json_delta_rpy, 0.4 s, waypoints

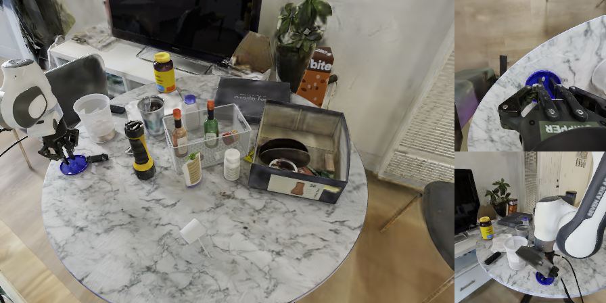R 384 348 23, 1 1 -100, 99 13 1, 20. Camera 133 -467 742, 58 41 -70, 60 -80 2

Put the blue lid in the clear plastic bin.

{"arm": {"position": {"x": -29.4, "y": -17.3, "z": 16.7}, "rotation": {"roll": -0.6, "pitch": 0.7, "yaw": -0.5}, "grip": 0.30}}
